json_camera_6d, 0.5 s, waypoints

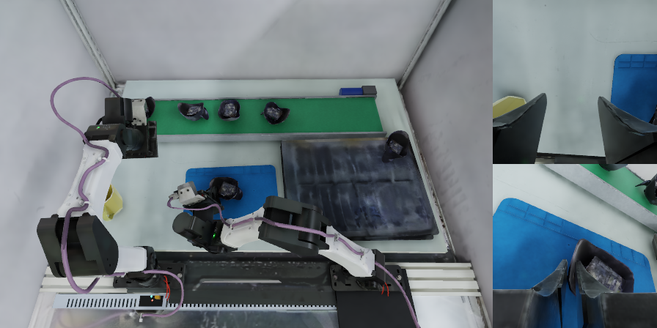R -109 81 998, -5 -78 62, 85 -35 -38, 7. L -295 -33 924, -1 -5 100, 100 -5 1, 56. Camera 950, -2 -50 -86
{"right": {"position": [-0.109, 0.081, 0.998], "rotation": [-0.517, -0.511, -0.686, 0.855, -0.352, -0.382], "gripper": 0.007}, "left": {"position": [-0.295, -0.033, 0.924], "rotation": [-0.047, -0.998, -0.051, 0.999, -0.048, 0.005], "gripper": 0.056}}

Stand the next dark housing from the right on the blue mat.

{"right": {"position": [-0.110, 0.084, 0.997], "rotation": [-0.522, -0.516, -0.679, 0.852, -0.357, -0.383], "gripper": 0.036}, "left": {"position": [-0.293, -0.033, 0.925], "rotation": [-0.060, -0.997, -0.044, 0.998, -0.060, 0.009], "gripper": 0.056}}
